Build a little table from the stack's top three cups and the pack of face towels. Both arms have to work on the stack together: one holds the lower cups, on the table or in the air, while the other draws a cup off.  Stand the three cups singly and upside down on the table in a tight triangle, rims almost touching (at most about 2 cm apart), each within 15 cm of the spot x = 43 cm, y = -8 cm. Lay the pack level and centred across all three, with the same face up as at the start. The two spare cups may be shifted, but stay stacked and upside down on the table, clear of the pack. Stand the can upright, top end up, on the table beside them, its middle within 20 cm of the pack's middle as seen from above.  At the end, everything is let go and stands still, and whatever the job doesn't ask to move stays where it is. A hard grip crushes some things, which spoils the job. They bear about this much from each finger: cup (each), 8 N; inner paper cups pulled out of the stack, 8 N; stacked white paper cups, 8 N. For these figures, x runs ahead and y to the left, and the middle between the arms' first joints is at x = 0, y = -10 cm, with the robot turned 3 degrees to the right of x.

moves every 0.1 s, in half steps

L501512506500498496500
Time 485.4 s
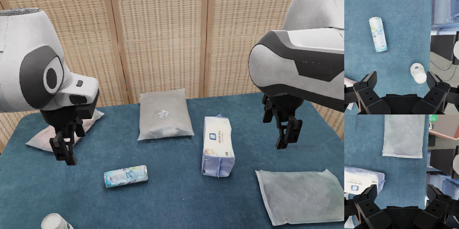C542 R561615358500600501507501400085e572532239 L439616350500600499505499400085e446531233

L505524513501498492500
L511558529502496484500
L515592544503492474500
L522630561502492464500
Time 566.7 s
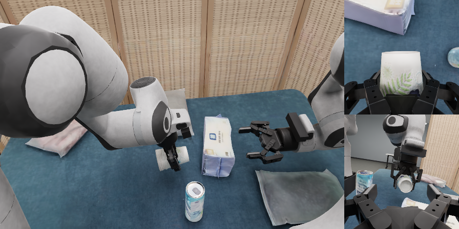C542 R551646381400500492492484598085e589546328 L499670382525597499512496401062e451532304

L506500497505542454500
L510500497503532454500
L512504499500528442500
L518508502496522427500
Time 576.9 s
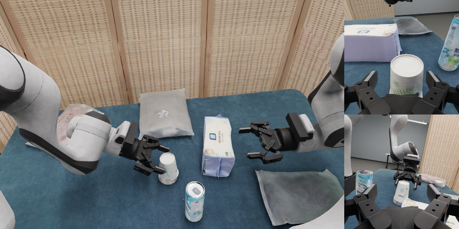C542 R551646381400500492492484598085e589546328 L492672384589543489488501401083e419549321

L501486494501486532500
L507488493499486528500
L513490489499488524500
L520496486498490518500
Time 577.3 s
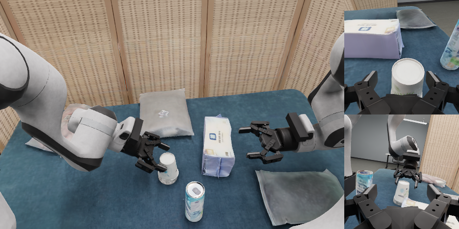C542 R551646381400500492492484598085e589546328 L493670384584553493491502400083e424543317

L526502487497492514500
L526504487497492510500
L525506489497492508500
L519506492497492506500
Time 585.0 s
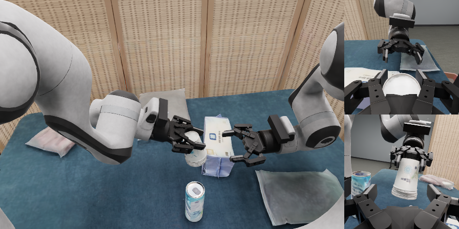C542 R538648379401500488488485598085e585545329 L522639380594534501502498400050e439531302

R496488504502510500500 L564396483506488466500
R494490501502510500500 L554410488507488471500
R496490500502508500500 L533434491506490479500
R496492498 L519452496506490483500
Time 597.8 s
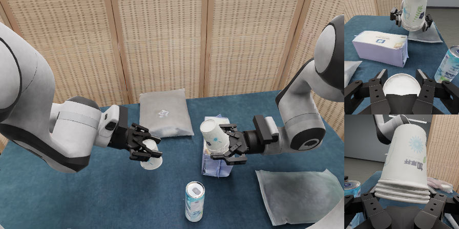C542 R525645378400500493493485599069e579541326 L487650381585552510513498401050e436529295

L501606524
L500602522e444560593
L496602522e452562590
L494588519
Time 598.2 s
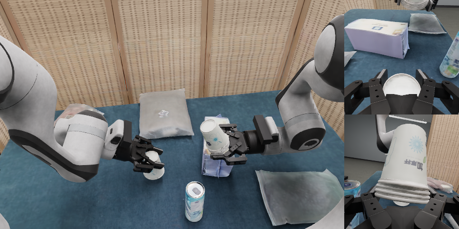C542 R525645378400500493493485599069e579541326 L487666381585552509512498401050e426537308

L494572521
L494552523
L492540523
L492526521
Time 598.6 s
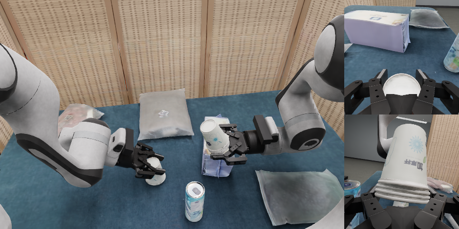C542 R525645378400500492493485599069e579541326 L488674381586551509512498401050e422542314

L490518519
L490512517504500504500
L490510517503500506500
L488510517503500506500
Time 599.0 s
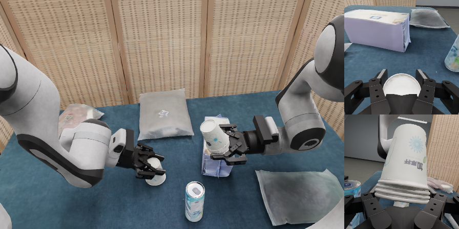C542 R525645378400500492492485599069e579541326 L488674381586550509512498401050e421543315

L488510517503500506500
L490508515
L493506509
L496504504
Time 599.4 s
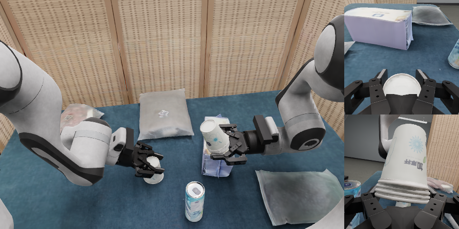C542 R525645378400500492492485599069e579541326 L487675383585552510512500401050e422543316

L498502500
L498502500
hold
hold
L498502500500500500514
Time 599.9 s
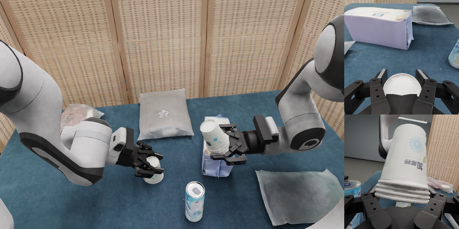C542 R525645378400500492492485599069e579541326 L487675384585552510512500401051e422543316

L498502500500500500514
L498502500500500500513
L504498496
L506496497
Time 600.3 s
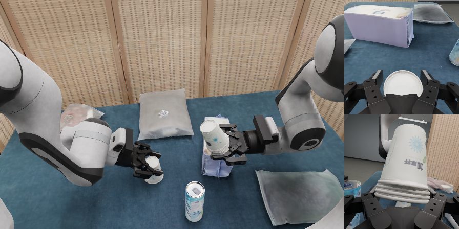C542 R525645378400500492492485599069e579541326 L486676384584553510512500401064e422543316

L506496497
L506494499
L504494498
L504494498
L502494498
L496480500
L490466499
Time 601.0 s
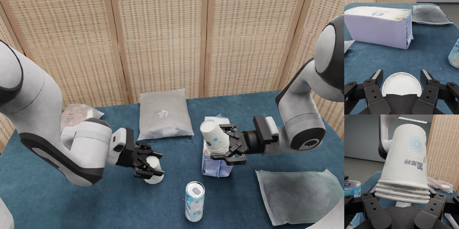C542 R525645378400500492492485599069e579541326 L487676383585552510512500401064e422543316

L494430495501500494514
L497394492501500488514
L522356484500502478513
L545336475501502472500
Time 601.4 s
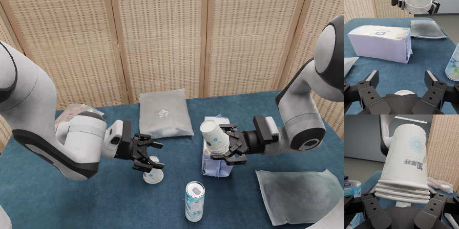C542 R525645378400500492492485599069e579541326 L490662385591542508509501400078e424539311

L568330465499500470500
L583336460499498470500
L591350457499496476500
L593364458498494482500
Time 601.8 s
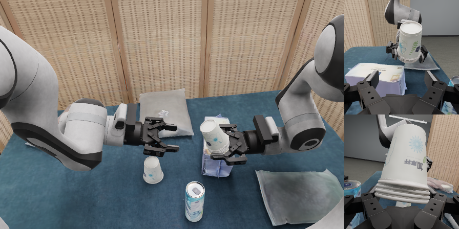C542 R525645378400500492492485599069e579541326 L504638381597523505505501400078e432532302

L586396465497494490500
L580422470496494496500
L574454482496492502500
L575474490496492502500
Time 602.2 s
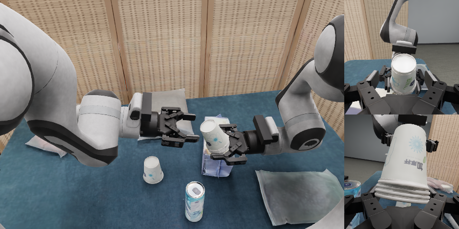C542 R525645378400500492492485599069e579541326 L516626378598517505505501400078e441528295

L577490494496492504500
L574500500495492506500
L562502506495492506500
L549502511496492504500
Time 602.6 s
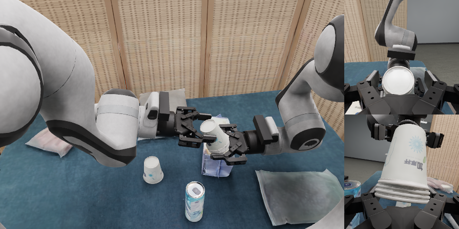C542 R525645378400500492492485599069e579541326 L528625377598518504504501400078e444528294

L535500514496490502500
L529502515496490502500e510502505
L519504514496490500500
L513504513496492500500
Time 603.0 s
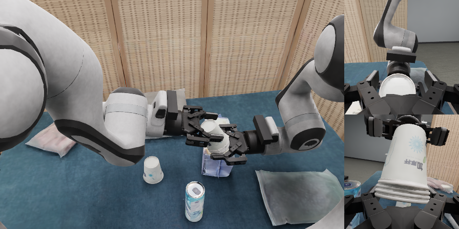C542 R525645378400500492492485599069e579541326 L533624377598519504504501400078e446528294

L505504515494492499500
L498504516494490499500
L498506516494490499500
L499506514494490499500
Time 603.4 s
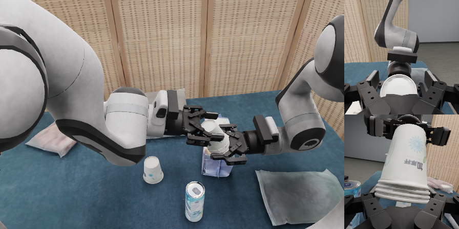C542 R525645378400500492492485599069e579541326 L533624377598519505505501400078e446528294

L501506510496494500500
L502504504
hold
hold
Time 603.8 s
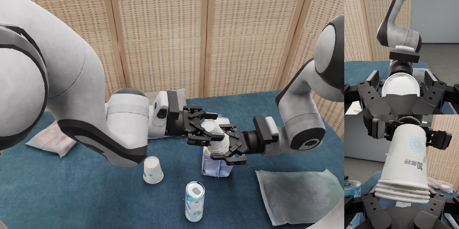C542 R525645378400500492492485599069e579541326 L533625378598519507508499400078e446528294

hold
hold
hold
L500498500500500500470
L500498500500500500470
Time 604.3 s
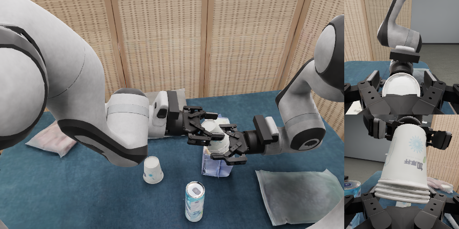C542 R525645378400500492492485599069e579541326 L533625378598519508508499400077e445528295

L500498500500500500472
L500498500500500500488
hold
hold
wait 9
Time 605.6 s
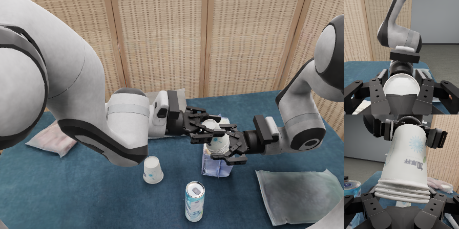C542 R525645378400500492492485599069e580541326 L533625378598519508508499400049e446528295

R498502500500500500513
R498502500500500500513
R498502500500500500512
hold
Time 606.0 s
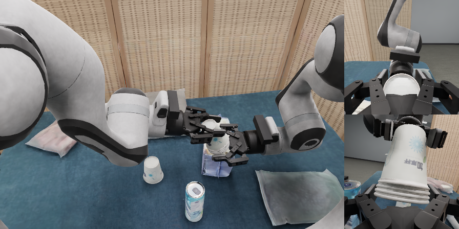C542 R525645378400500492492485599082e580541326 L533625378598519508508499400049e446528295

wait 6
R498504500498500504500
R494504499495500508500
R492506501493500511500
R490508501493502513500
R493508505493502511500
R497506510495504510500
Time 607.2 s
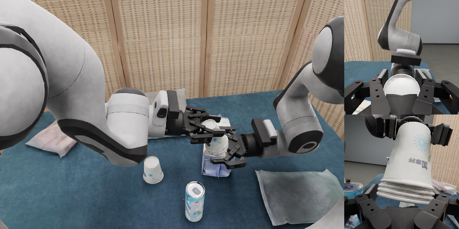C542 R523646376400497491491487599082e580542327 L533625379598519508508499400049e445528295

R501502514497504508500
R502500518499504506500
R502498518499504506500
R502498518499504506500
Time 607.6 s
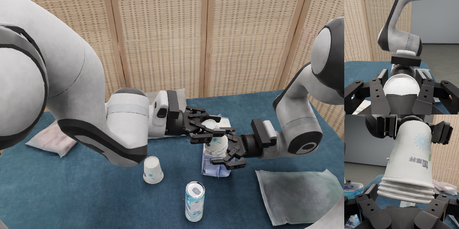C542 R523646376401495491491488599082e580543328 L533625379598519508508499400049e445528295

R500498516499504506500
R501500514500504504500
R499500510
R498500504
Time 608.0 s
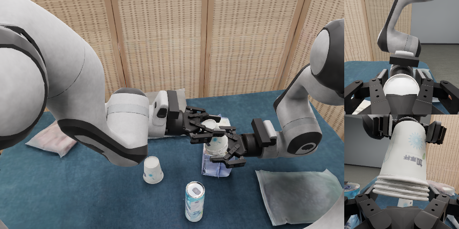C542 R524647378401493492493488599082e580544329 L533625379598519508508499400049e446528295

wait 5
R500498498
R500500498498502500500
hold
R500502496496502502500
R500502496
R500502496
R500502496
R500502496
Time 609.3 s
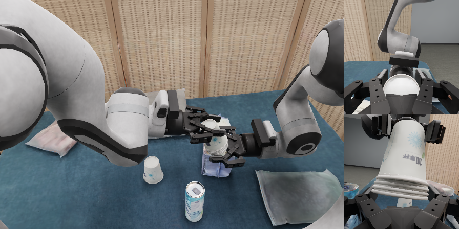C542 R523647378401493493494488599082e581545330 L533625379598519508508499400049e446528294

R500502496
hold
hold
hold
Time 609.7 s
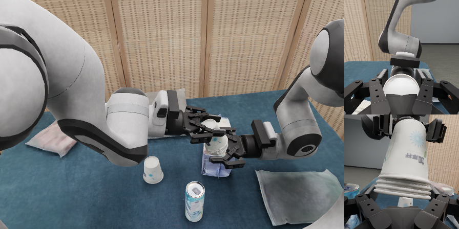C542 R523647378401492494495489599082e581545330 L533625379598519508508499400049e446528294

hold
hold
R500500502498500500486
R500500502498500500486
R500500502500500500487
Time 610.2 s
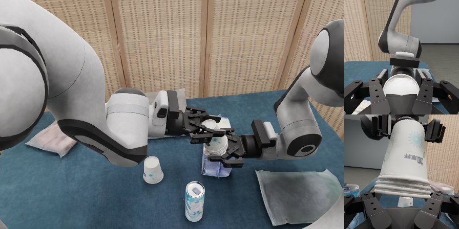C542 R523647378401492494495490599068e581545330 L533625378598519508508499400049e446528294

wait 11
L498494500
L494486499
L492480499
L490476499
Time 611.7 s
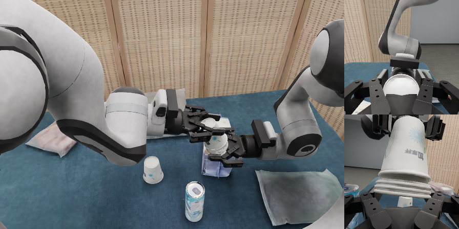C542 R523647378401492494495489599068e581545330 L532623379598518507508500400049e446527293

L492484499
L496490500
L498496500
hold
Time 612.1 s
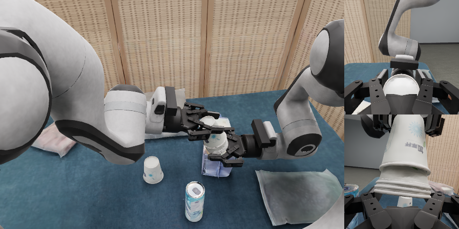C542 R523647378401492494495489599068e581545330 L532621378598519508508501400049e448527291

hold
hold
hold
L494484499
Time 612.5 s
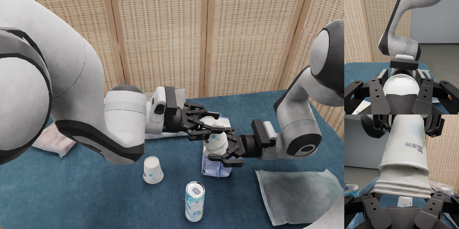C542 R523647378401492494495489599068e581545330 L532621378598519508508499400049e448527290

L490470501
L476438501
L464412500
L454404497
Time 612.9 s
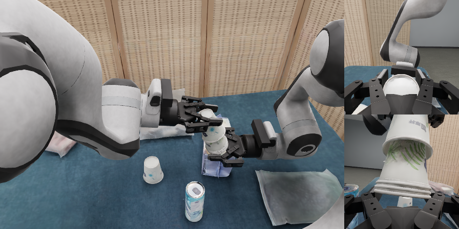C542 R523647378401492494495489599068e581545330 L530615379598516507507498400049e451526286

L446408494503502508500
L426448480506510519500
L405486470505518527500
L373528461506528535500
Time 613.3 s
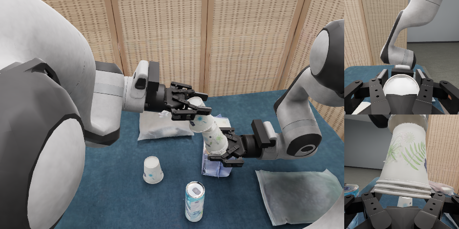C542 R523647378401492494495489599068e581545330 L519604377597524503503501400049e459525274

L354552458506534537500
L372586456506536535500
L400610457509536531500
L450636459508534523500
